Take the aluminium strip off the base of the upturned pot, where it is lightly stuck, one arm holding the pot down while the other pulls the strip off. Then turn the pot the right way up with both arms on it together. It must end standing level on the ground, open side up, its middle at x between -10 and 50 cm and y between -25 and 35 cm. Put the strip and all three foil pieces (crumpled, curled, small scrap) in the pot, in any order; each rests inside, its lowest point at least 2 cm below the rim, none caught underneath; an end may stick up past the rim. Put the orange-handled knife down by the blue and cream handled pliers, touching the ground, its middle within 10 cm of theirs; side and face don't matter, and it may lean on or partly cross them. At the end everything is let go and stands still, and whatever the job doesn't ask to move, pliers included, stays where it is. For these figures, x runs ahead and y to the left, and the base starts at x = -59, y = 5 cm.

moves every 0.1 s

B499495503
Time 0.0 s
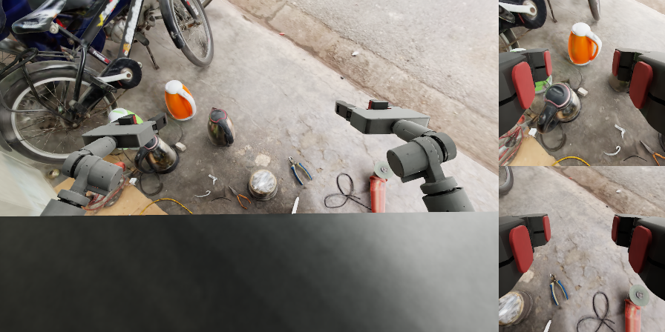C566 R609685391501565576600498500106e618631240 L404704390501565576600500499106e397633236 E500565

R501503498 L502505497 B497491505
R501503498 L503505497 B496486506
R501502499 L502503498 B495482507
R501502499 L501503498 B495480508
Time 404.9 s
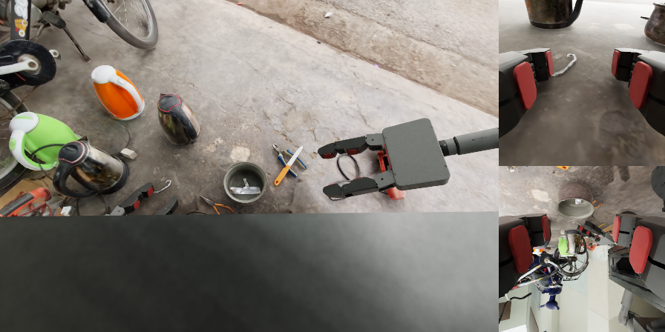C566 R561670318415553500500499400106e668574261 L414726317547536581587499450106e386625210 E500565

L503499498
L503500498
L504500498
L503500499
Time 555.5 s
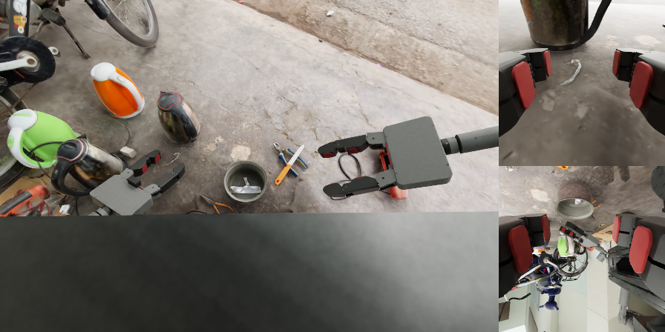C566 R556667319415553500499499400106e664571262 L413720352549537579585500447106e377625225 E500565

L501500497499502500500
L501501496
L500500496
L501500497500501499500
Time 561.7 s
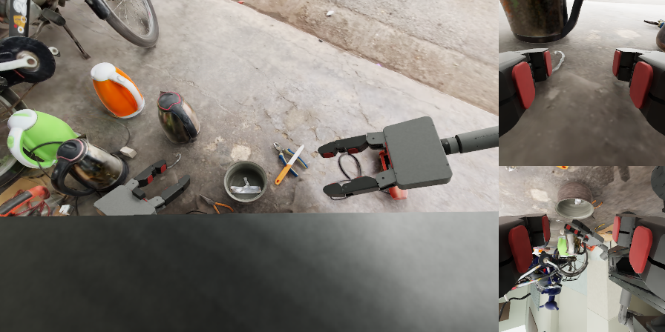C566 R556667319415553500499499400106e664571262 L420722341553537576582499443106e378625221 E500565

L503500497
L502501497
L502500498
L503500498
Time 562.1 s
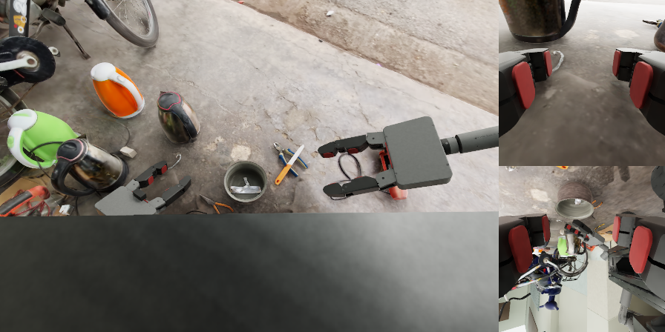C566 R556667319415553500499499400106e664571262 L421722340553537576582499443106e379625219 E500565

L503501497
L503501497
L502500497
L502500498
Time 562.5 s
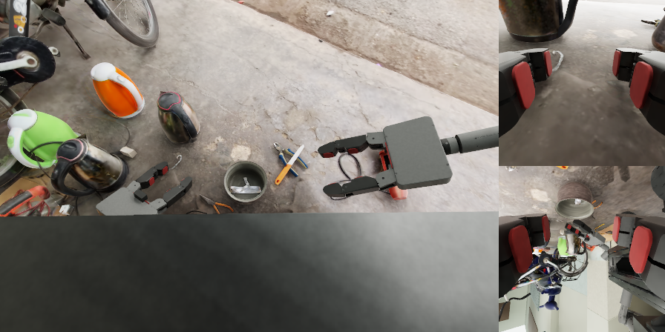C566 R556667319415553500499499400106e664571262 L422722339553537576582499443106e380625218 E500565

hold
hold
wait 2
L502500498
L504500496
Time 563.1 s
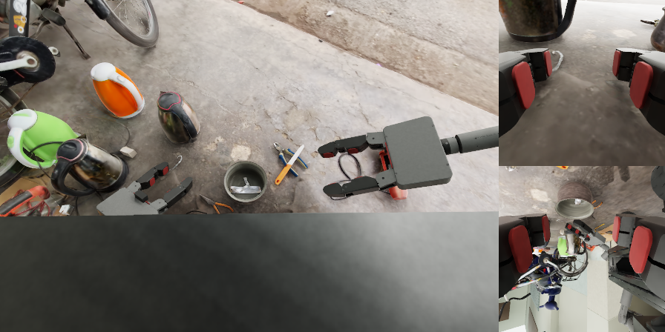C566 R556667319415553500499499400106e664571262 L423722339553537577582499443106e380625218 E500565

L506501494
L506501495
L500499499
L493497504
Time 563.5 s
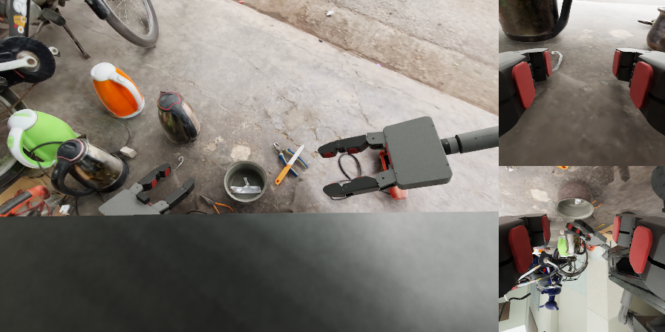C566 R556667319415553500499499400106e664571262 L424721337553537576582498443106e382625216 E500565

L493496509501498501500
L496496511502497501500
L498495510502496500500
L498496509502497500500
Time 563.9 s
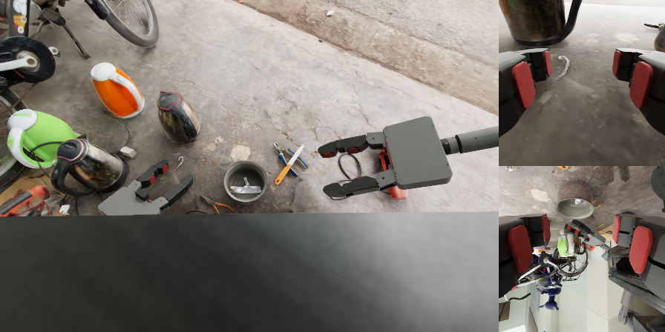C566 R556667319415553500499499400106e664571262 L423720341550535579585500447106e383625216 E500565

L498499509502497500500
L499500508502497500500
L500499508502497500500
L501499508501497500500
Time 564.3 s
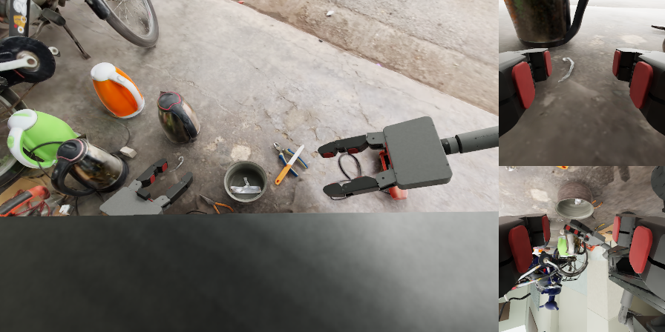C566 R556667319415553500499499400106e664571262 L422720343546534582587501450106e386626217 E500565

L500500507501498500500
L499501505501498501500
L500499505
L500501504501499500500
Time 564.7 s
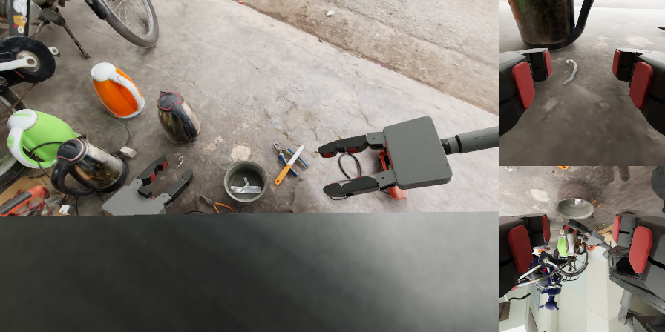C566 R556667319415553500499499400106e664571262 L422720346544533583588502453106e388626218 E500565

L500501504501498500500
L500500505
L501500504
L500500504501499500500
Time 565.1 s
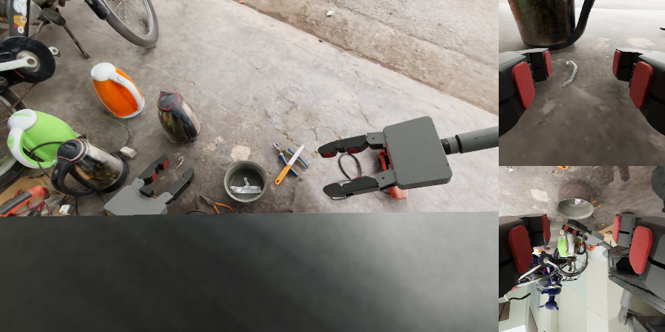C566 R556667319415553500499499400106e664571262 L422720347543533584589502454106e389626219 E500565

L500501504
L500501504501498500500
L500500504
L500500504501499500500
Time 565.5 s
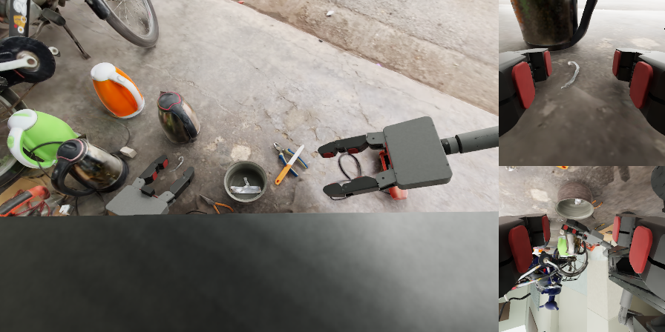C566 R556667319415553500499499400106e664571262 L422721348541532586590503456106e391627222 E500565

L500500504
L501500504501499500500
L500501504501498500500
L500500503
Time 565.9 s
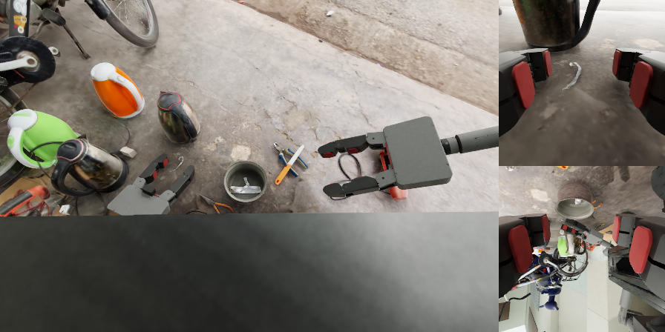C566 R556667319415553500499499400106e664571262 L422721350539531587590504458106e391627224 E500565

hold
hold
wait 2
L499501501500502500500
L498502502500503500500
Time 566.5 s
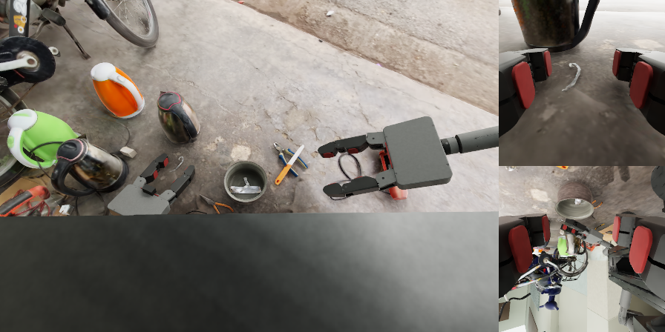C566 R556667319415553500499499400106e664571262 L422721350540530586590504457106e390627225 E500565

L497501503500504501500
L498502502500504500500
L497503502500504500500
L498501503500504500500
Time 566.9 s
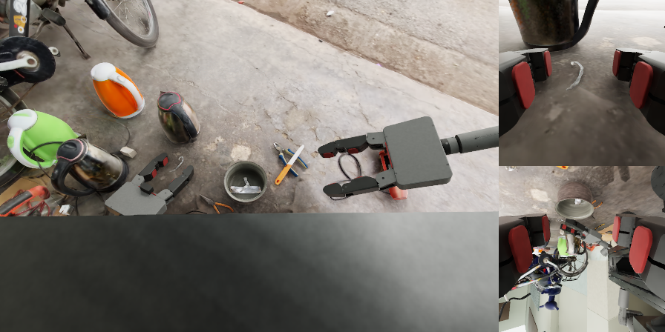C566 R556667319415553500499499400106e664571262 L421722351544531584588504452106e386627230 E500565

L498501503500503500500
L499501501
L499501500
L499502500
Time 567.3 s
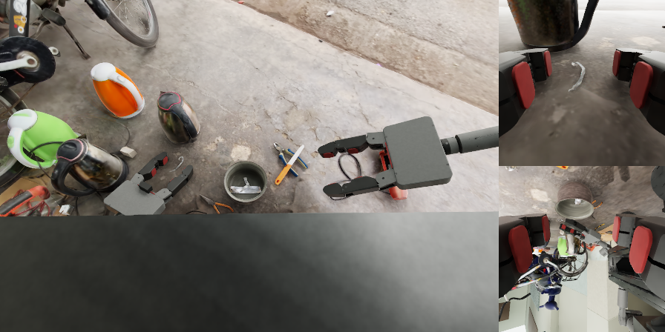C566 R556667319415553500499499400106e664571262 L421722352546531583587504450106e383627234 E500565

L500502500
L500501500
L499501500
L499502500
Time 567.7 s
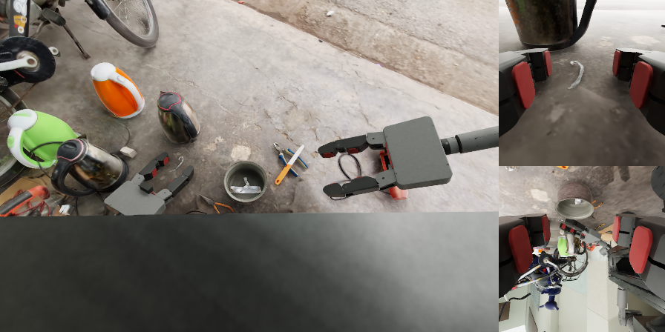C566 R556667319415553500499499400106e664571262 L421723351547531583587504450106e383626236 E500565

L500502500e502499509
L500501501e502499508
L500502500
L500500500
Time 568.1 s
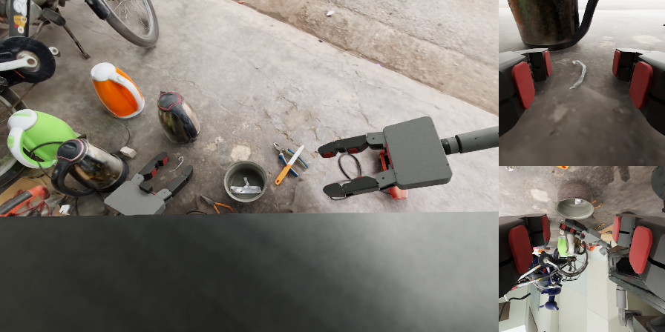C566 R556667319415553500499499400106e664571262 L420723352546530583587505450106e383626238 E500565

L500500500
hold
hold
hold
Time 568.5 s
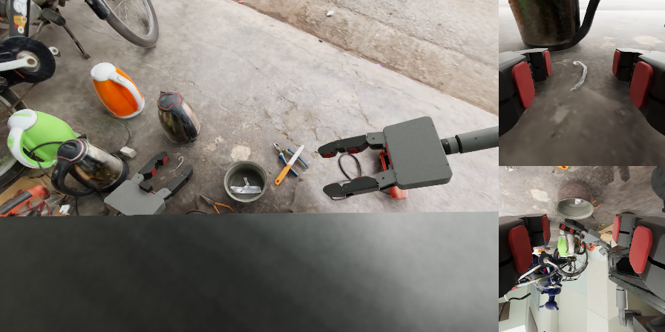C566 R556667319415553500499499400106e664571262 L420723352546530584587504451106e383626239 E500565

hold
hold
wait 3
L501500499500500500460
L502500499500500500460
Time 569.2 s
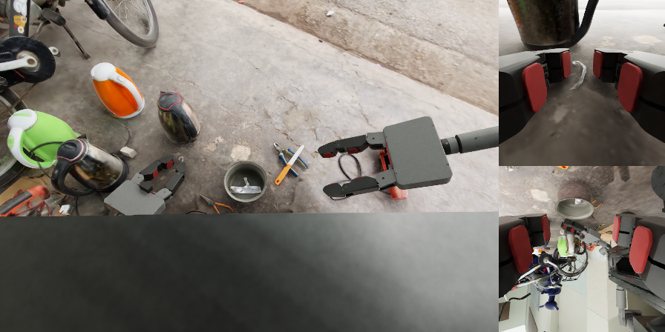C566 R556667319415553500499499400106e664571262 L420723352546530583587505450058e383626239 E500565

L502501499500500500460
L501503499500500500460
L500503500
L500503501500500500485
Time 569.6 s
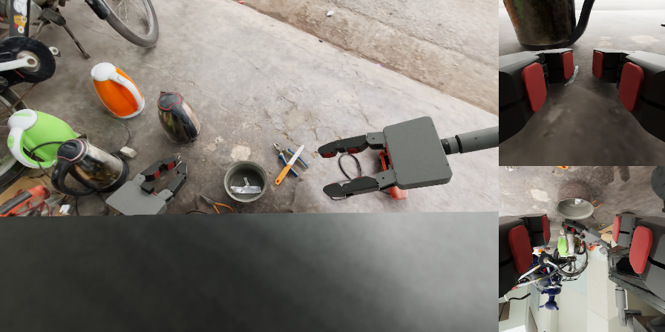C566 R556667319415553500499499400106e664571262 L421723352546530583587505450019e382626241 E500565

L499504500500500500476
L500503500
L500503500
L500502501501500500505
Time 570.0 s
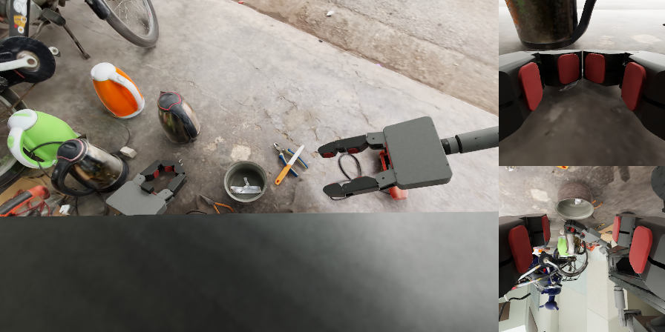C566 R556667319415553500499499400106e664571262 L421724352546530583587504451002e380625244 E500565

L500503500
L499502500
hold
hold
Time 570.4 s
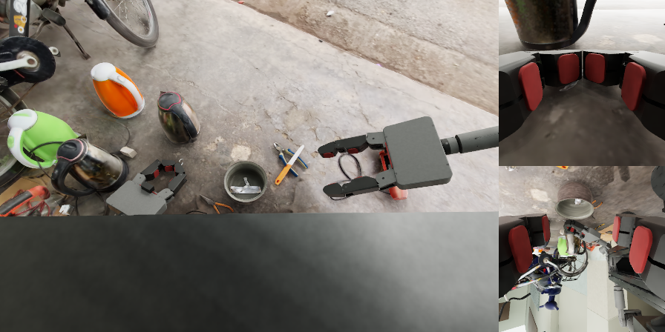C566 R556667319415553500499499400106e664571262 L421724352546530584587505451002e380625245 E500565

L500502499
L500502499
hold
hold
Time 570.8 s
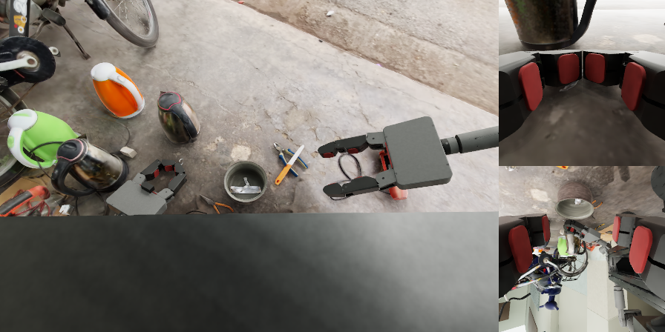C566 R556667319415553500499499400106e664571262 L421724353546530584587505451002e380625244 E500565

L500499500500500500500
L500498500
L500496500e513506471
L500495500e517507461
L501497496
L501497497
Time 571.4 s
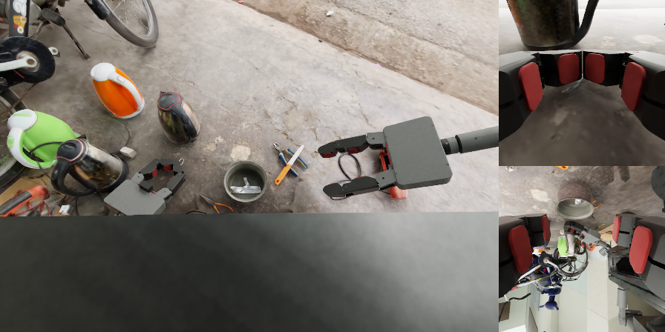C566 R556667319415553500499499400106e664571262 L421723352546531583587506451002e384627234 E500565

L501495499
L501494499
L501495499
L500496499
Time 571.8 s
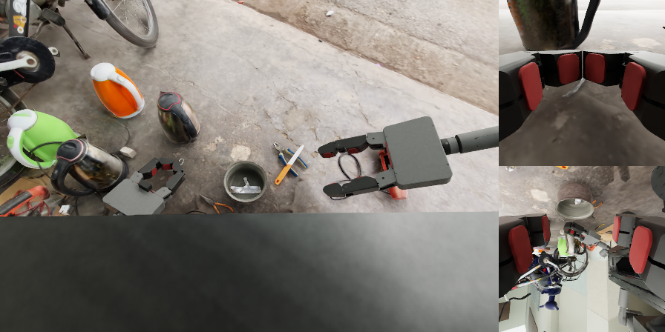C566 R556667319415553500499499400106e664571262 L421720352546531584587506451002e385627229 E500565

L500498499
hold
hold
hold
hold
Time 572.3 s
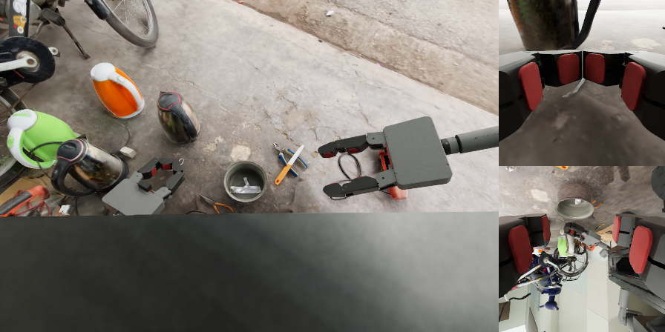C566 R556667319415553500499499400106e664571262 L421720352546531583587506451002e386627228 E500565

L500500499500500500540
L498499498500500499540
L499499498500500499540
L499500498500500500540
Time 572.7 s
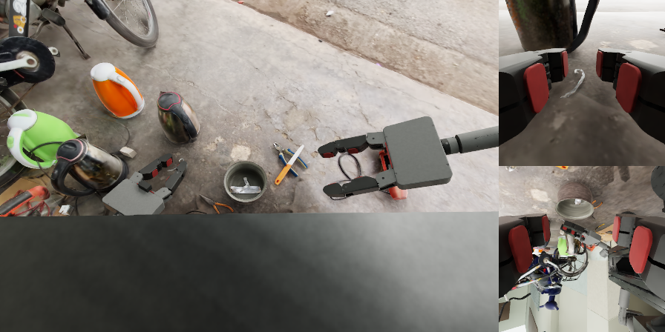C566 R556667319415553500499499400106e664571262 L421719352546530583587505450074e385627228 E500565

L498500498500500500540
L498501497500500500526
L499501498500500500510
hold
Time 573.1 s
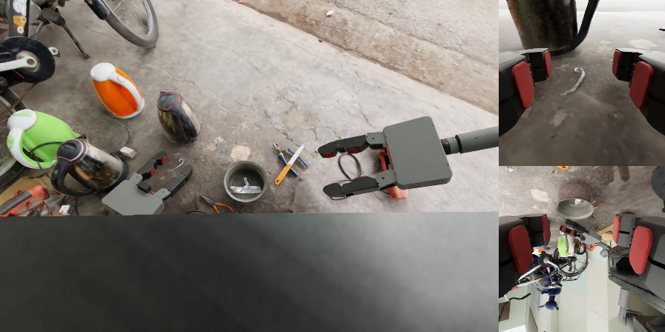C566 R556667319415553500499499400106e664571262 L421720351546530583587505450106e385627228 E500565

L499502500
L499503500
hold
hold
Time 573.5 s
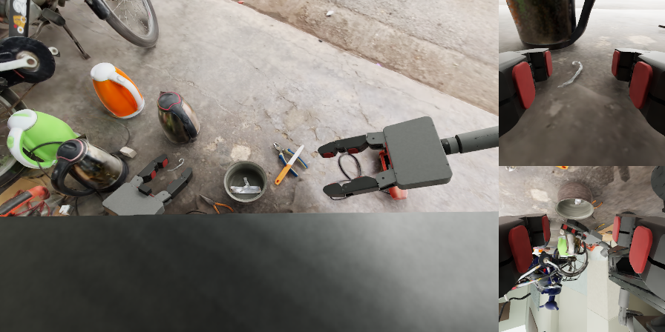C566 R556667319415553500499499400106e664571262 L421722349546532583587503450106e385627228 E500565

hold
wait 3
L500499497499501500500
L499498494498502500500
L497499493
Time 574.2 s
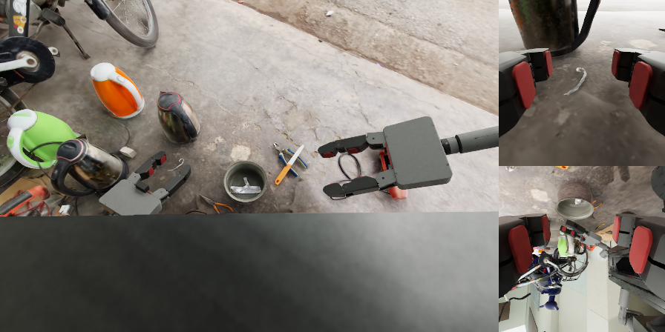C566 R556667319415553500499499400106e664571262 L419719350547531583586504449106e384627226 E500565

L498500493498502500500
L499499494498502499500
L499499495498502499500
L499499496
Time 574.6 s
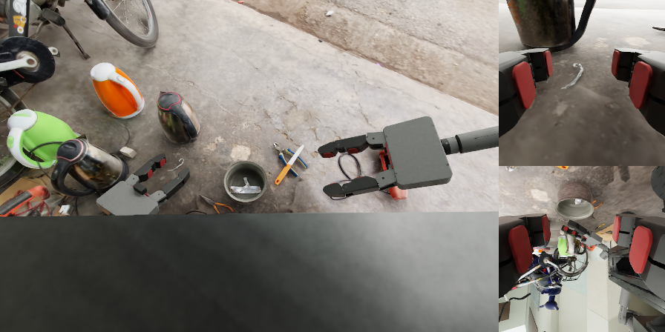C566 R556667319415553500499499400106e664571262 L419719347550533580585502447106e382626224 E500565

L499501496
L499502496499501500500
L499501496
L499502496498501500500
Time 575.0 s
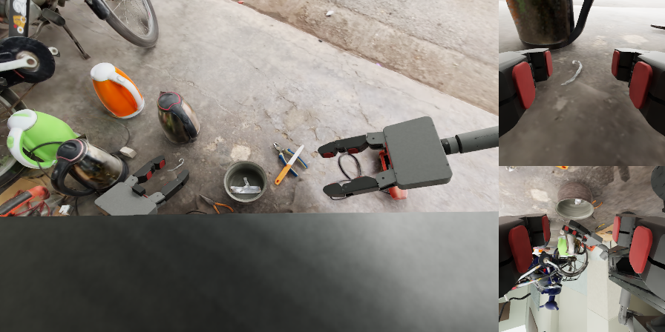C566 R556667319415553500499499400106e664571262 L419720346551534579584501446106e381626223 E500565

L500501496
L499501496499501500500
L499502496
L499502497498501500500
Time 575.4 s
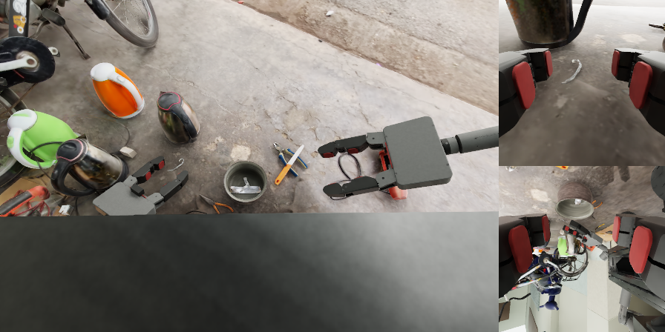C566 R556667319415553500499499400106e664571262 L418720344552536578583500445106e380626222 E500565

L499501497
L499501496499501500500
L499501496
L499501497499501500500
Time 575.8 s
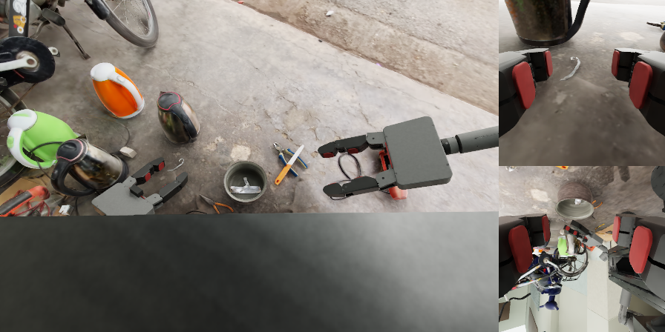C566 R556667319415553500499499400106e664571262 L418720343553537577583499444106e379625221 E500565

hold
hold
hold
hold
L499502496
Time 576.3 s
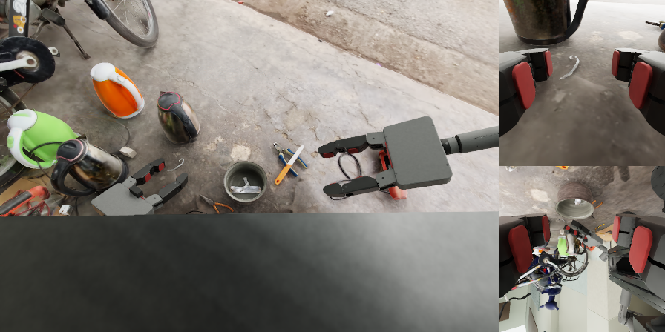C566 R556667319415553500499499400106e664571262 L418720343553537576582499443106e378625220 E500565

L499504493
L501504494
L502503497
L505501496
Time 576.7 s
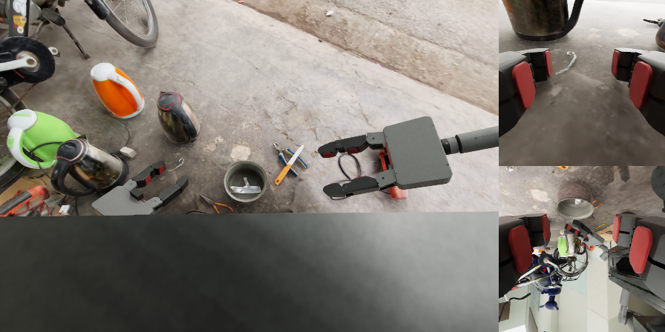C566 R556667319415553500499499400106e664571262 L418722340553537576582498443106e378625220 E500565

L507500495
L507501493
L506501493
L505500494
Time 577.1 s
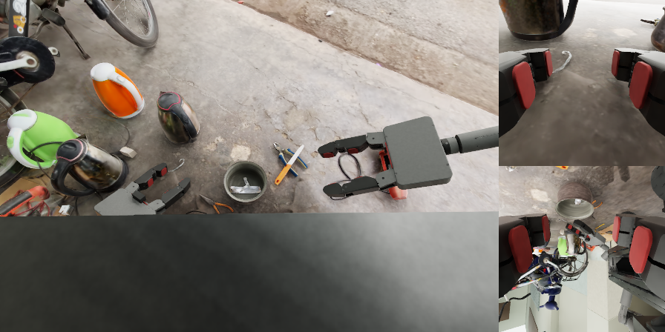C566 R556667319415553500499499400106e664571262 L421722338553537576582498443106e380625218 E500565

L504500495
L504501495
L504501495
L504500495
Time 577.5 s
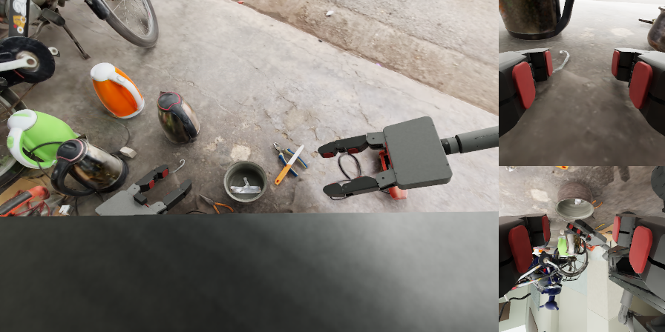C566 R556667319415553500499499400106e664571262 L422722336553537576583498444106e381625216 E500565

L502500497
L502501497
L502501497
L502501496
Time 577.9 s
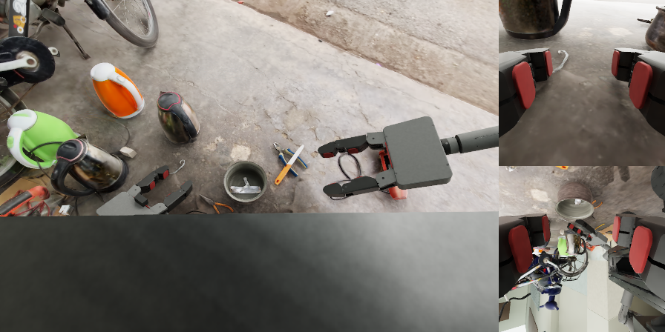C566 R556667319415553500499499400106e664571262 L423722335553537576583498444106e382625215 E500565

L503500497
L503500497
L502501497
L501501497
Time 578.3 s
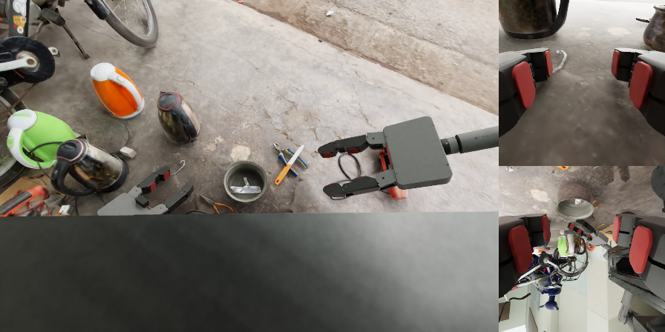C566 R556667319415553500499499400106e664571262 L424722334553537576583499444106e383625214 E500565

L502500498
L502500497
L502501497
L502501497
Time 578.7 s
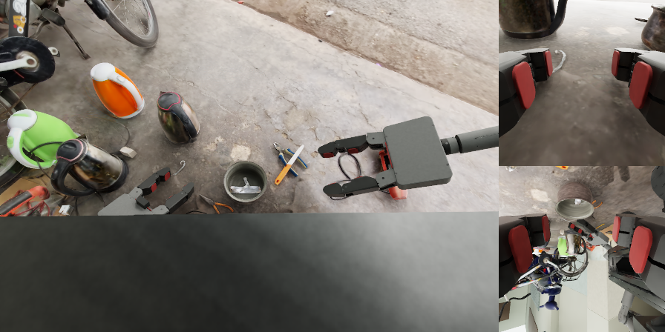C566 R556667319415553500499499400106e664571262 L425722333553537576582499443106e383625213 E500565

L503500497
L502500497
hold
hold
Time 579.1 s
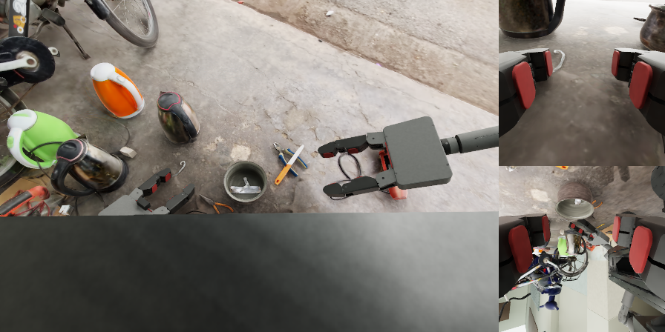C566 R556667319415553500499499400106e664571262 L425722332553537576582499443106e384624212 E500565

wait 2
L496499503
L493497506
L494496509
L495496511502500500500
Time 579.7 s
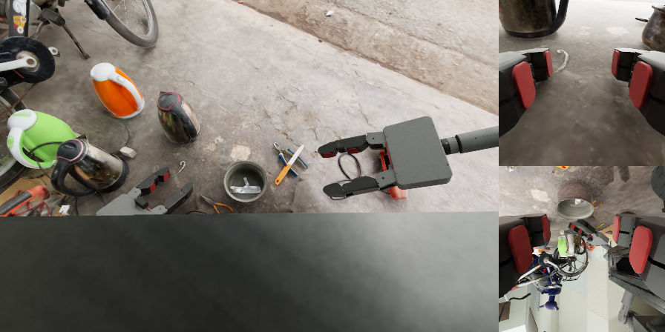C566 R556667319415553500499499400106e664571262 L424721333553537576582498443106e383624213 E500565

L496496512
L497495512502500500500
L499498511502499500500
L501500510502499500500
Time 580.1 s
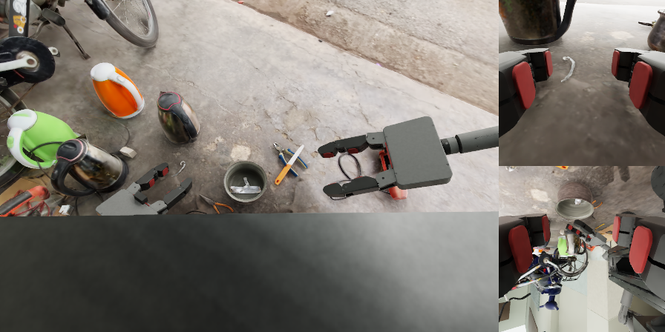C566 R556667319415553500499499400106e664571262 L423720338553535577583500444106e382625217 E500565

L502500509
L502500509502500500500
L502501508
L502500508
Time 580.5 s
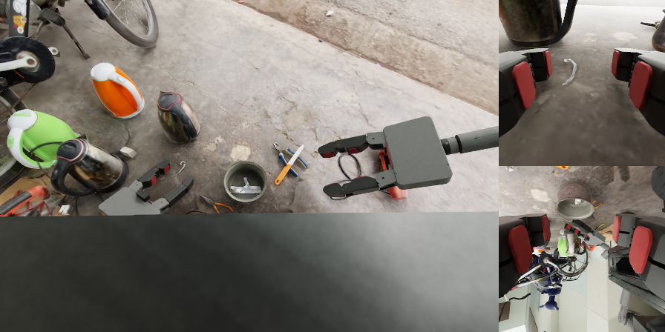C566 R556667319415553500499499400106e664571262 L424721341553534578583501444106e382626221 E500565

L501500505501500500500
L501500504
L501501504
L501501505501500500500
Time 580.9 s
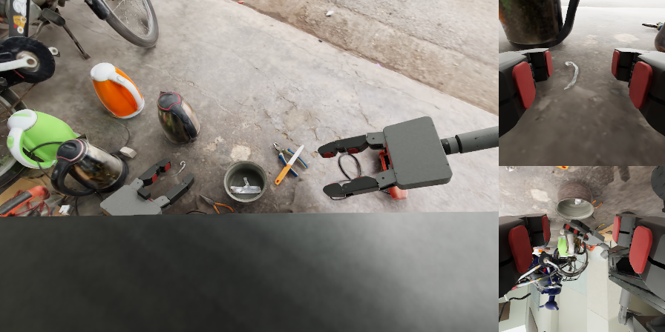C566 R556667319415553500499499400106e664571262 L424721343553533578583502444106e382626223 E500565

L501501504
L502500504
L501500504501500500500
L501501504
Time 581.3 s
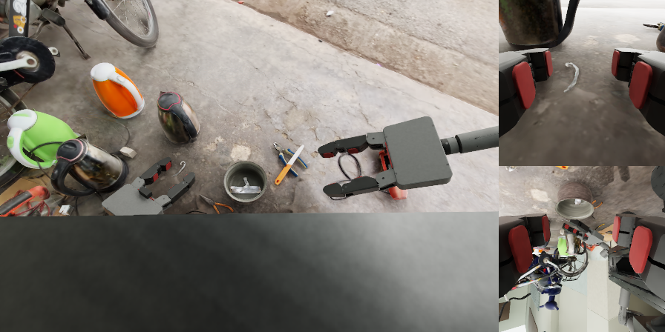C566 R556667319415553500499499400106e664571262 L425721344553532579583502444106e383626226 E500565

L501500504
L501500504501500501500
L501501504
L501501503
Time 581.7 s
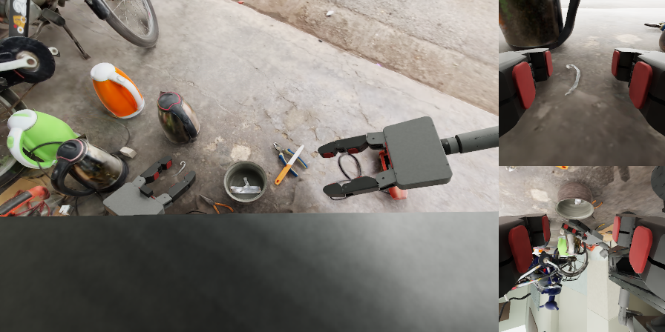C566 R556667319415553500499499400106e664571262 L425721346552532579583504444106e383627228 E500565

L501501503501500500500
L501501504e502500511
L501500504
L501500502
